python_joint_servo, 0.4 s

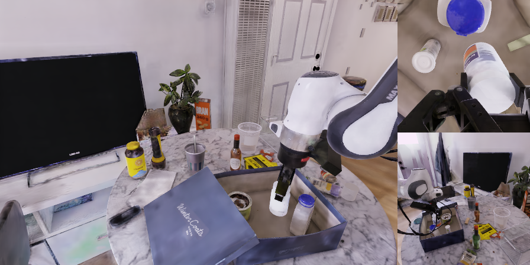R joints 5 9 8 -150 -5 165 3, 437 115 151, 7 2 -100, -26 97 0, 50. Camera 265 607 583, 65 -62 -44, -70 -72 -2
arm.servo_j([0.091, 0.149, 0.147, -2.627, -0.094, 2.879, 0.053])
arm.gripper.move(0.050)

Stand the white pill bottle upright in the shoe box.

arm.servo_j([0.170, 0.327, 0.064, -2.553, -0.187, 3.014, 0.153])
arm.gripper.move(0.011)
